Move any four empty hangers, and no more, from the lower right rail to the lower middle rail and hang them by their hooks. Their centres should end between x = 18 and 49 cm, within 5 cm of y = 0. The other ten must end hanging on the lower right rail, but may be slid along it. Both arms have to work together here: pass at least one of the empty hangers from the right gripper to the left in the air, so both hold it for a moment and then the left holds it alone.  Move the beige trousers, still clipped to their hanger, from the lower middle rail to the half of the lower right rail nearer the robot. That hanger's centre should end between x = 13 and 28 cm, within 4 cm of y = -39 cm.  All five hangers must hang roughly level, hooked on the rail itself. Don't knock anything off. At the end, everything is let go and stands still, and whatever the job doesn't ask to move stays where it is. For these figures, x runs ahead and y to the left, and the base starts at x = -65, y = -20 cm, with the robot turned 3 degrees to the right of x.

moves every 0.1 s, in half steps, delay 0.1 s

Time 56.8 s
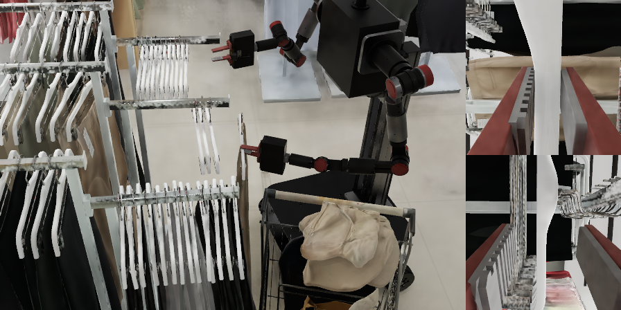C541 R484800748406500465500400500033e579848820 L514854667405500531500600500013e657850640 E500532

R449500544e452490554
R473498523
R491498508
hold
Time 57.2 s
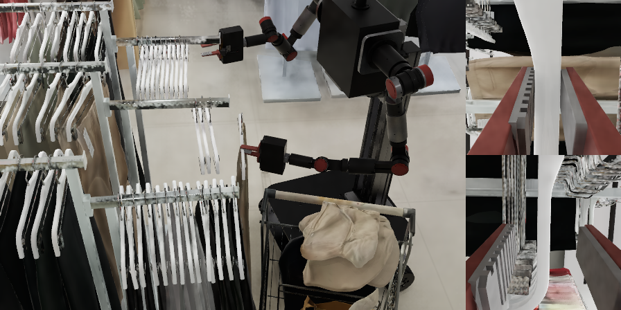C541 R476801756406500465500400499033e571847829 L514854667405500531500600500013e657850640 E500532

hold
hold
R477498505
R452496511
R446496511
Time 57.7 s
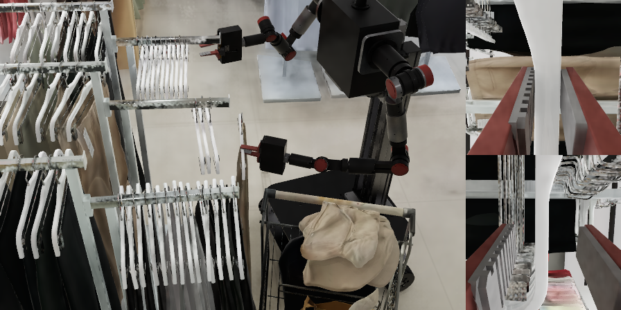C541 R473800756406500465500400500033e568846830 L514854667405500531500600500013e657850640 E500532

R451496507
R453496501
R454498497
R475498498500498500467
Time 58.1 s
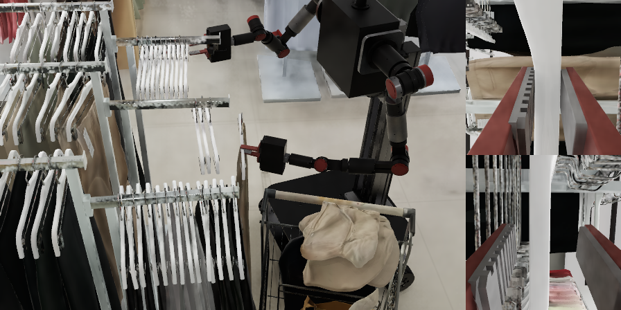C541 R462800757406500465500400500033e562844831 L514854667405500531500600500013e657850640 E500532

R494498500500498500467
R499500502500500500477
R500500500500500500488
R500498500500500500488
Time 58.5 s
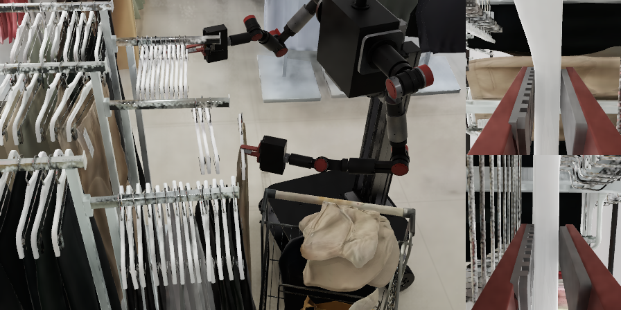C541 R460800757407501464500400499013e560843831 L514854667405500531500600500013e657850640 E500532

R500498500500500500488
R500488500
R500474500
R500468500
R500468500
R500482500
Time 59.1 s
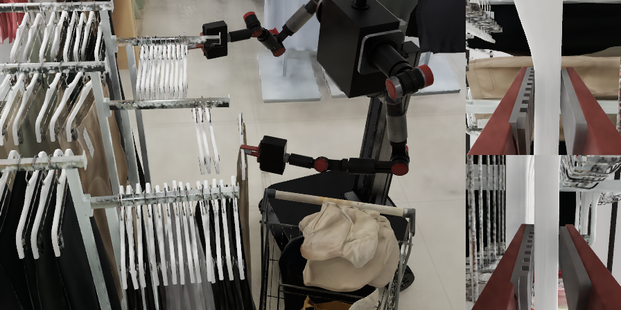C541 R460796758406501465500400499013e557842831 L514854667405500531500600500013e657850640 E500532

R500494500
hold
hold
R525500500
R552502503
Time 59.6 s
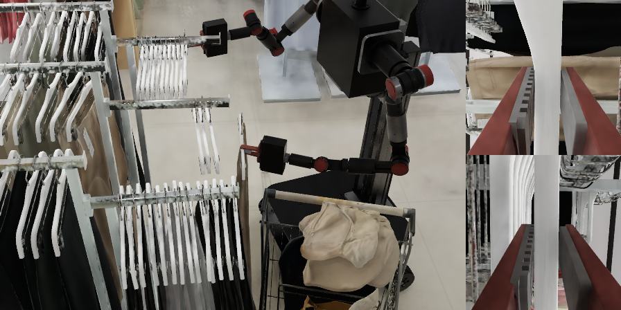C541 R461794758406500465500400499013e557842830 L514854667405500531500600500013e657850640 E500532

R569504502
R575506502
R573502501
R569502502
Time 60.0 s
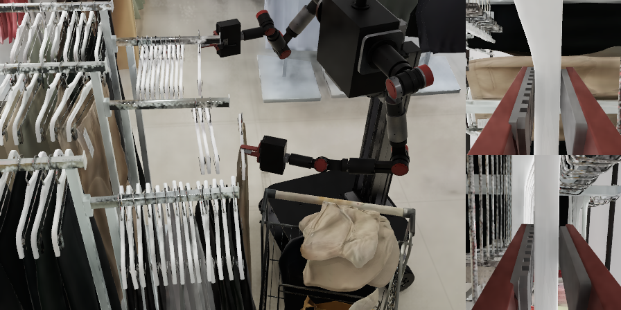C541 R475795758407500464500400499013e565845830 L514854667405500531500600500013e657850640 E500532

R566500503
R566500503500502500490
R566500503
R567500501
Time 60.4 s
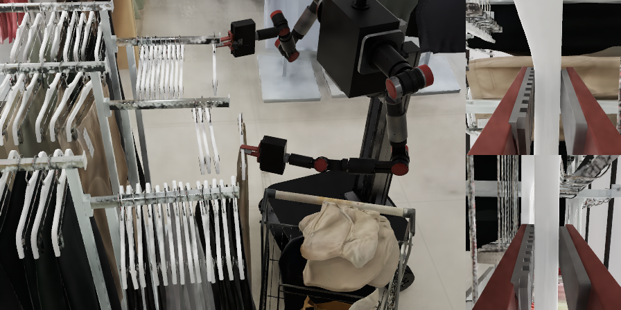C541 R489795759406500465500400499013e574848829 L514854667405500531500600500013e657850640 E500532

R566506512
R565512520
R539538547500504500490
R516562571500508500490
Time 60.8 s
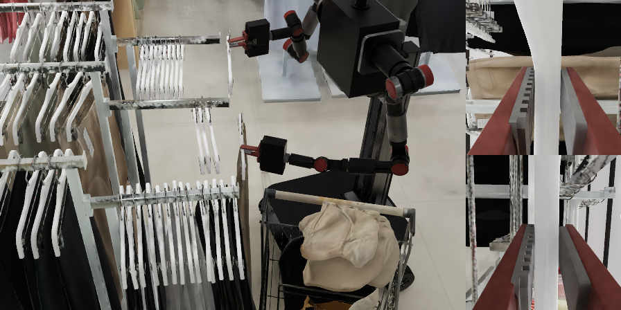C541 R503797762406500465500400500013e586850833 L514854667405500531500600500013e657850640 E500532

R507578585502512501490 L498484512
R507582591502512501490e589466623 L498466525
R507580597503510499490 L497450539
R505576603503510499490 L497440546
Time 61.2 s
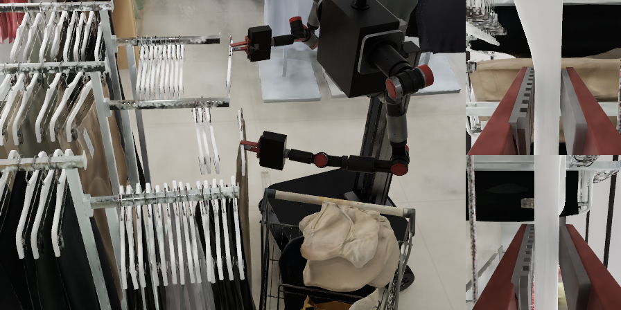C541 R504810777404499472501400501013e600847854 L514850670405500531500600500013e657850640 E500532

R506564608504510501490 L495432551
R507556612504512501490 L495430553
R505546618504514499490e557428570 L495430553
R506536620504514499490e549426563 L495428551
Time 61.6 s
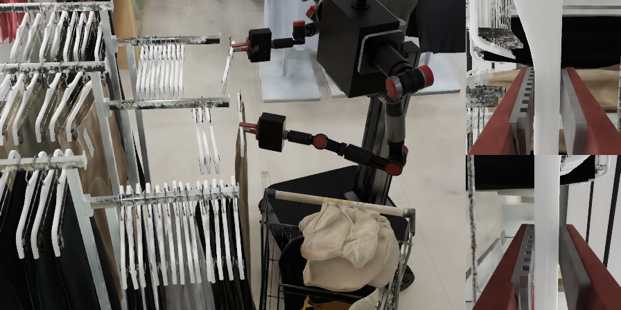C541 R505825804402499482501400501013e615831878 L513835682405501531501600500013e651850640 E500532

R508528621502514501490 L493428552
R505522622502514501490 L492430554
R505520624503514499490 L490432554500498500490
R507518625503514499490 L488434553
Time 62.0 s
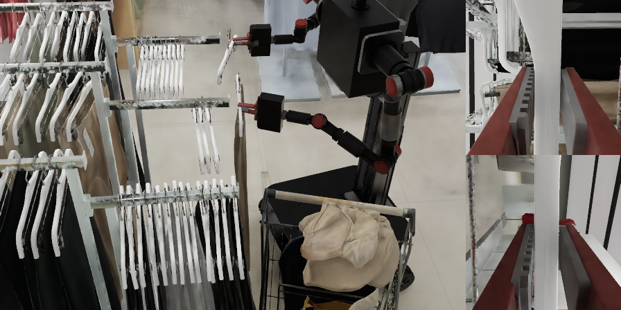C541 R506831829400500492500400501013e622815890 L511821693405501530501600500013e642850643 E500532

R505516616504514501490 L487438551
R503516609504512501490 L487440551
R503512585502510501490 L485442550
R504508563503508499490 L483446551500498500490e457486570
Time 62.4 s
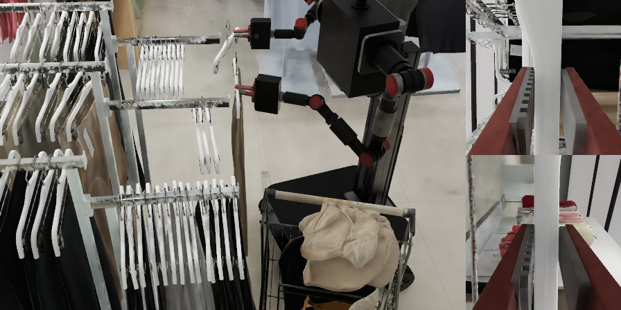C541 R507835853400499502501400500013e623802899 L509809704405501530501600500013e631848652 E500532

R502504532 L480448552e463482578
R499500508 L478448552
L481454544
L485460537501498503490e478480558
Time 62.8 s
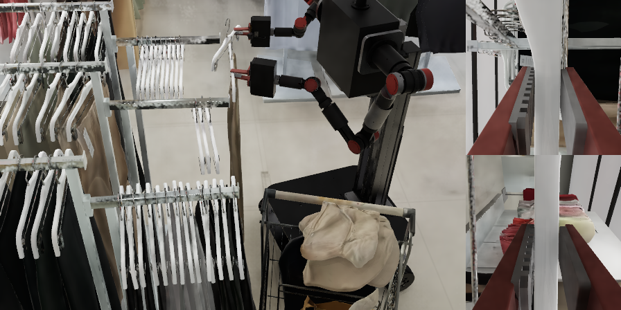C541 R508836859400500504500400499013e622798900 L505799715404502529502600500013e622844664 E500532

L493478521e495488540
L498494506
hold
hold
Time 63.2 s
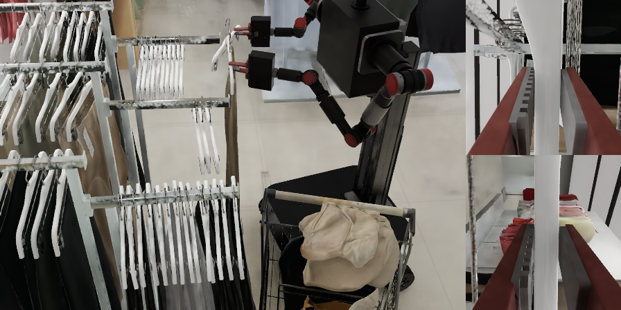C541 R508836859400500504500400499013e622798900 L503795719404500529500600500013e620842670 E500532

hold
hold
hold
hold
